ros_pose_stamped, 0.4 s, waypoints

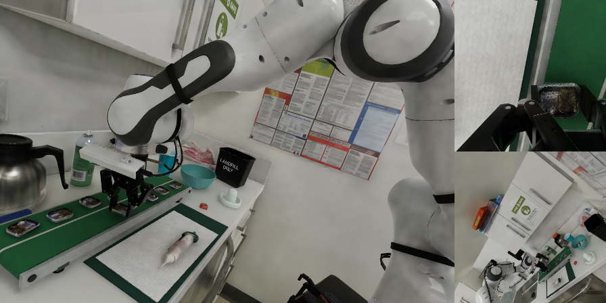R 557 322 75, -1 0 -100, 80 60 -1, 46. Camera 35 532 432, 69 -69 -23, -63 -72 29
pose: {position: {x: 0.5570, y: 0.3220, z: 0.0752}, orientation: {x: -0.448, y: -0.894, z: 0.004, w: 0.004}}
gripper: {position: 0.0462}

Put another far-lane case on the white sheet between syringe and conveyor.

pose: {position: {x: 0.4520, y: 0.3052, z: 0.0416}, orientation: {x: -0.521, y: -0.853, z: 0.000, w: 0.003}}
gripper: {position: 0.0057}
